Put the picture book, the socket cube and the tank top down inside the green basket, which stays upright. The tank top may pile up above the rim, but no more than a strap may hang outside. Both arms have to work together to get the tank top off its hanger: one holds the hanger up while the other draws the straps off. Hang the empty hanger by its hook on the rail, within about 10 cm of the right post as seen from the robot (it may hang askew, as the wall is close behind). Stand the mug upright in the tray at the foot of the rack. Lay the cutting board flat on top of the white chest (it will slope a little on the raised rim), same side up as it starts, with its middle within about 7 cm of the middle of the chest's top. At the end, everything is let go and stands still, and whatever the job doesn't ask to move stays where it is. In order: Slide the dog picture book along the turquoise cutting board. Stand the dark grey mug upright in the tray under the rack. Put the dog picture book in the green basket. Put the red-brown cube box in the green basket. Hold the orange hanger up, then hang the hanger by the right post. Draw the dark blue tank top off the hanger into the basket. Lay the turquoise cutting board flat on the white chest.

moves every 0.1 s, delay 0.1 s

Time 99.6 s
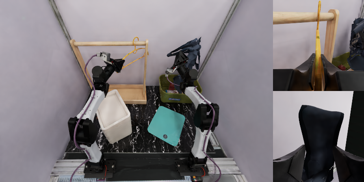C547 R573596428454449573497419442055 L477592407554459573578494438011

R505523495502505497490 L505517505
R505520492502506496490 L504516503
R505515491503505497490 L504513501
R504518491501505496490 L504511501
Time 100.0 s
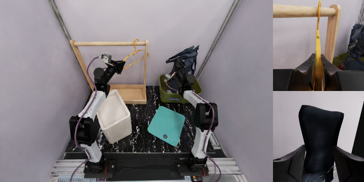C547 R573611429455456578493415448055 L477595409554459573579494439011

R503516490502505496490 L504506500
R503508489503505496490 L504505500
R497508488499506495490 L504507500
R491507487496507493490 L504507500
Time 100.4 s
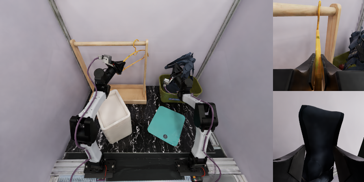C547 R574621430455462581489412453055 L477595408554458573579495439011

R484511486491508491490 L503507501
R476512487486507490490 L503504500
R472513488485506490490 L502502500
R473517490484507491490 L502502500
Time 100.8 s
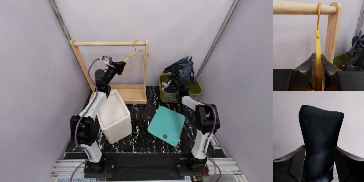C547 R568629427457477588479408466055 L477597409554458573579494439011

R478524492484507494490 L502502500
R480529494483508495490 L502502499
R483531495483508497490
R486529495483508499490
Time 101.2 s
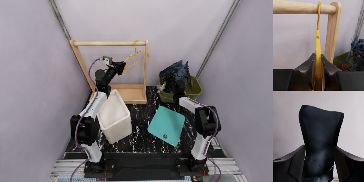C547 R560638426461494592472406482055 L478597409554458573579494439011

R494529495482509503490
R501527495481510506490
R510521496481511509490
R520517497481514511490
